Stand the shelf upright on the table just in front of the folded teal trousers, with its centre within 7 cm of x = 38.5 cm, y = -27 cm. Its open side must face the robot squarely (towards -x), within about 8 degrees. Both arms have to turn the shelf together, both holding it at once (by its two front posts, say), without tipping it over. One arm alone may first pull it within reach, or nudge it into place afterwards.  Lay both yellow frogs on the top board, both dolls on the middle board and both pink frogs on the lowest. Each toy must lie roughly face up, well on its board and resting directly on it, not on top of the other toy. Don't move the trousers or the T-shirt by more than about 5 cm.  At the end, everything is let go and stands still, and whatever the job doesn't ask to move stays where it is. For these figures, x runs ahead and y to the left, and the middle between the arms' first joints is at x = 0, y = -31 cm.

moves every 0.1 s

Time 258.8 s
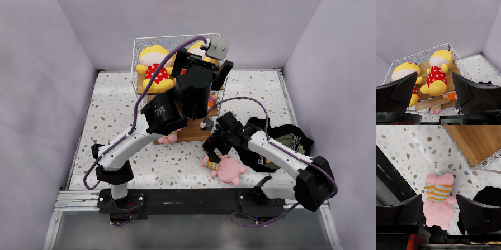C562 R526719334451586513556519581088 L506610364511502599596525488088

R514481490496498497500
R510500487495498496500
R507505490496498497500
R504503493497499498500
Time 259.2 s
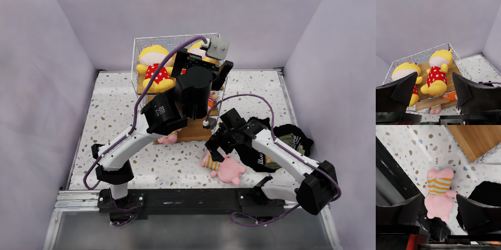C562 R529714333452587511555520581088 L506610364511502599596525488088

R503502495
R502502496
R501501498
R501501499
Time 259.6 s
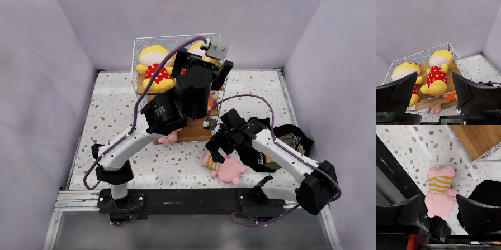C562 R530714332453588510555520581088 L506610364511502599596525488088

hold
hold
hold
R513496495500502501500 L508502493500506502500
R526492490499505503500 L517504485500512504500
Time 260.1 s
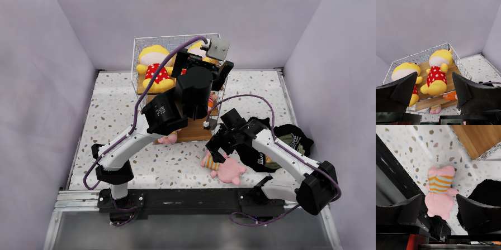C562 R530714332453588510555521581088 L506610364511502599596525488088

R525492490500504503500 L516504486500511504500
R531491488500505503500 L517501481501514503500
R534493488499505502500 L515498479502516503500
R535496488498505502500 L514499479503516503500
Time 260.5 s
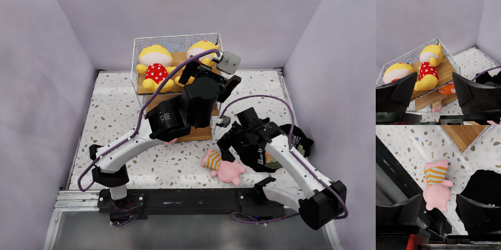C562 R541707332450584518562520576088 L513616359525506597591534475088

R532493500500504501500 L515498477503518503500
R525490509501502500500 L517500477503518503500
R520489517501500500500 L517502479503517503500
R513480528503499500500 L517507478503518505500
